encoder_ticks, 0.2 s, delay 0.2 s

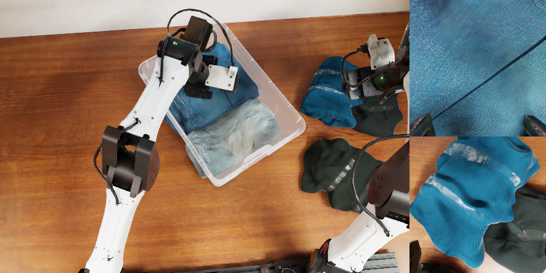R joints -25 113 100 -59 -10 -29, 426 -410 154, 35 4 -94, 9 -100 0, 95. L joints -26 147 143 -66 13 79, 500 -33 83, 18 -35 -92, -93 25 -27, 63. Camera 39 20 903, 35 -3 -94, -8 -100 0
1767,3331,3191,1375,1929,1723,95,1747,3722,3672,1302,2197,2951,63

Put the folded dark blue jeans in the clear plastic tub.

1767,3331,3191,1375,1929,1723,95,1750,3729,3655,1311,2197,2948,23
